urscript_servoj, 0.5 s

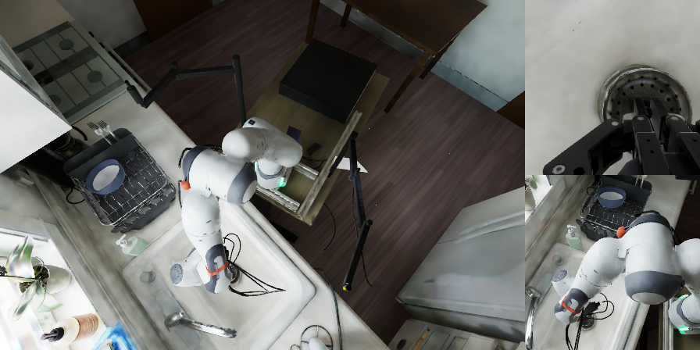R joints -4 39 7 -120 24 142 34, 486 84 -109, -25 32 -91, 79 61 0, 11. Camera 429 238 1131, -33 -21 -92, -54 84 0
servoj([-0.0775, 0.6865, 0.1271, -2.0985, 0.4220, 2.4866, 0.5938])
rq_move(222)

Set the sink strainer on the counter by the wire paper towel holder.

servoj([-0.0659, 0.3914, 0.1315, -2.2049, 0.4229, 2.2897, 0.6669])
rq_move(254)
